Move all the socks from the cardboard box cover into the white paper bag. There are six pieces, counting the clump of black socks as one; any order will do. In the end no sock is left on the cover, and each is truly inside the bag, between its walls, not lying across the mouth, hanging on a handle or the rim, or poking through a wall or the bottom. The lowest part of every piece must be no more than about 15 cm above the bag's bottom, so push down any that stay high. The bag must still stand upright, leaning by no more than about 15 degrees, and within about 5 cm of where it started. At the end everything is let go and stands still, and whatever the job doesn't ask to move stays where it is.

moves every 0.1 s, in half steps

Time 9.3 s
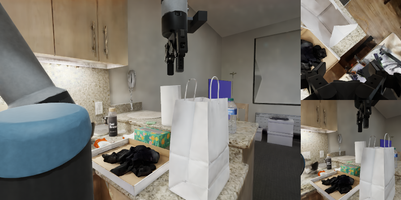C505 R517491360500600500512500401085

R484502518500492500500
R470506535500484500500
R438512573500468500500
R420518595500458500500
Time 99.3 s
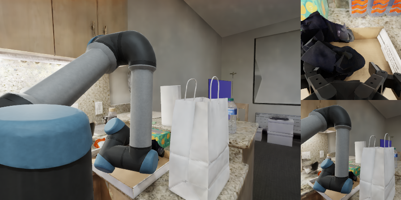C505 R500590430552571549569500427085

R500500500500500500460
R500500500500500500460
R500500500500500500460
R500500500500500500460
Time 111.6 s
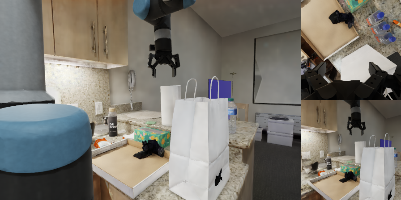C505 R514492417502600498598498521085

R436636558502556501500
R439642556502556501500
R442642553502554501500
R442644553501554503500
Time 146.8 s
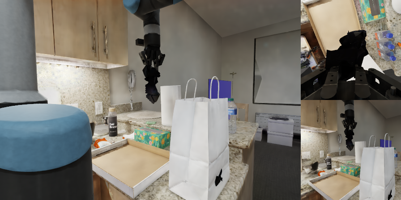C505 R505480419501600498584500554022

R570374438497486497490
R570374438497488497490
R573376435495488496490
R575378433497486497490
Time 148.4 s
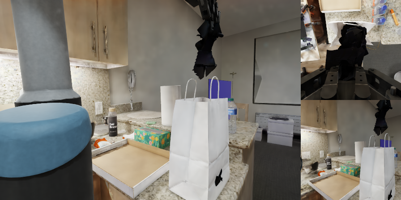C505 R552456377507600493570500571022

R480582517
R474580523
R480586517
R492588506
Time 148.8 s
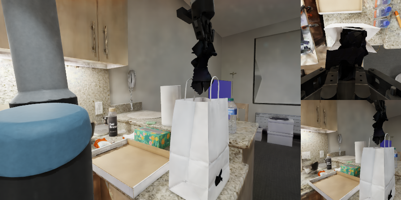C505 R549469380507600493570500571022

R503580497
R504568495
R501540496
R499520497
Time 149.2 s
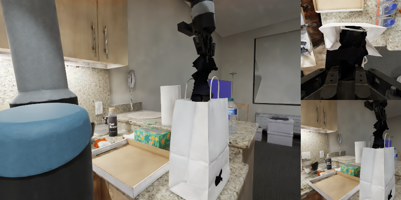C505 R550481380507600493570500571022

hold
hold
hold
hold
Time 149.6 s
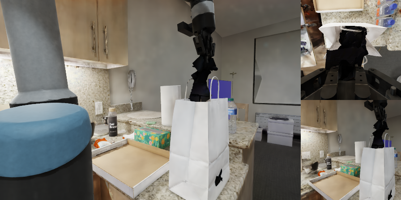C505 R550482380507600493570500571022

hold
hold
hold
hold
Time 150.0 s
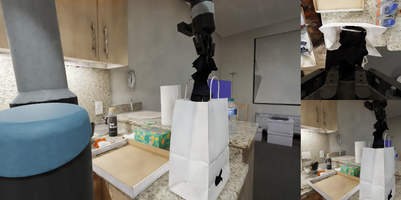C505 R550482380507600493570500571022

hold
hold
hold
hold
R500522500
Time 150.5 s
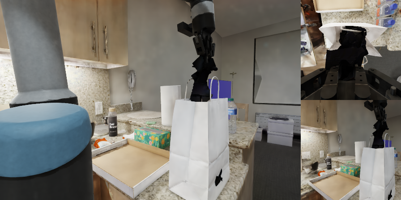C505 R550482380507600493570500571022

R501546498
R506574494
R514582488
R506590495
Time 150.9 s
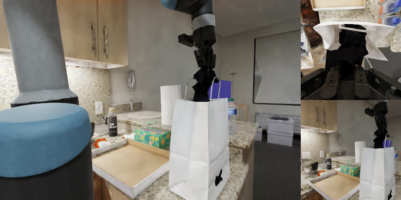C505 R551494378507599493570500572022

R493592508
R484596518
R486596519
R494598513
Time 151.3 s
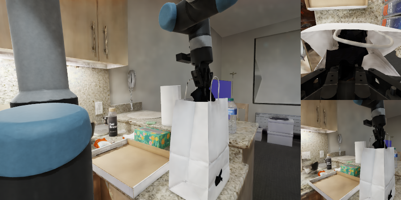C505 R548511381508599493570499572022

R499598510
R504588508
R506576508
R505544504
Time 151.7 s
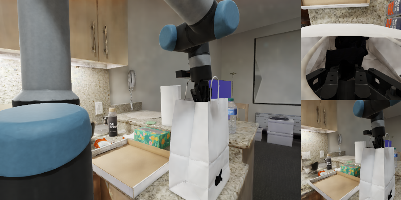C505 R549525382508599493570499572022

R504522501
hold
hold
hold
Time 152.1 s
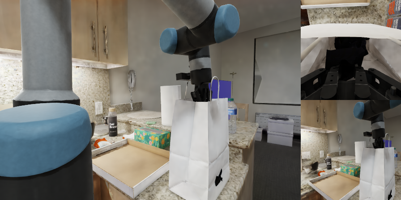C505 R549526382507599493570500572022

hold
hold
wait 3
R503500503498498499540
R506500508498498499540
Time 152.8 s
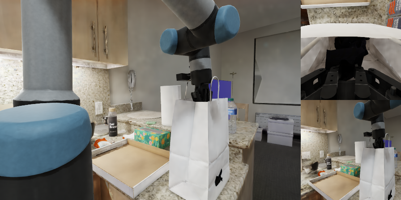C505 R549527382507599493570500572027

R509498511500498500540
R510496509500500500540
R506496506500500500540
R503498503500500500527
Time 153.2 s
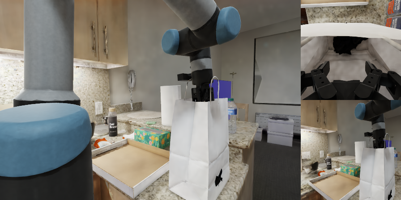C505 R551527384507599492570500572078

R499498502500500500514
hold
hold
hold
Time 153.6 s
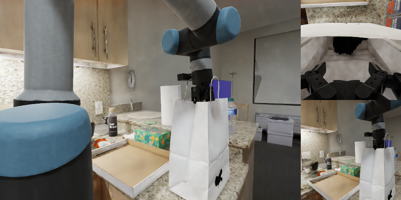C505 R550527384507599492570500572085

hold
hold
R499478504
R497456503
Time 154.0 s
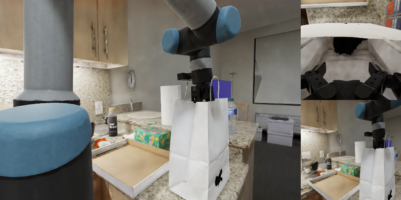C505 R550525384507599492570501572085

R494412506
R491382508
R490356512
R488350511
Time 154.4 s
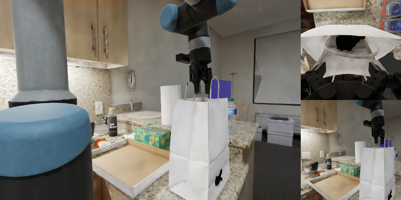C505 R549505385507599492569501572085

R488352511
R488356511
R491388508
R494418505
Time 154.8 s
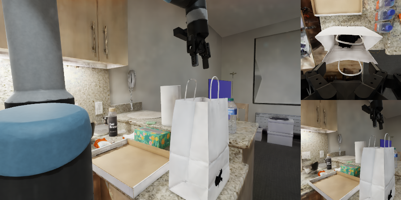C505 R547482387507599492569501572085

R497460501
R497480501
hold
hold
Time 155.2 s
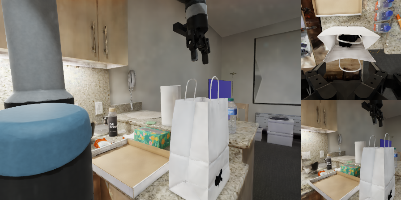C505 R547478388507599492569501572085

hold
hold
hold
hold
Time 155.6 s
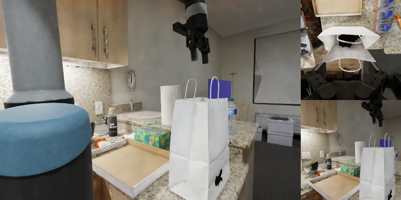C505 R547478388507599492570500572085

hold
hold
hold
hold
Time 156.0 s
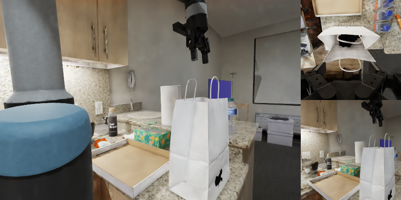C505 R547478387507599492570500572085

hold
hold
hold
hold
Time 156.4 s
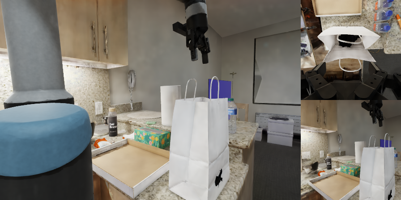C505 R547478387507599492570500572085

done
